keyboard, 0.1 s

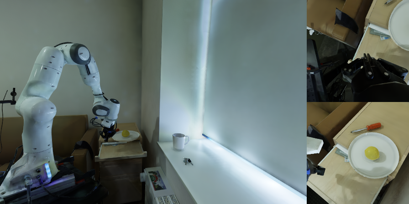R -367 453 1129, -28 93 23, 80 10 59, 10. Camera 562, 0 13 99, 100 0 0

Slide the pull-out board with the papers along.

> d3 f5 s16 k1 e6 j3 x5
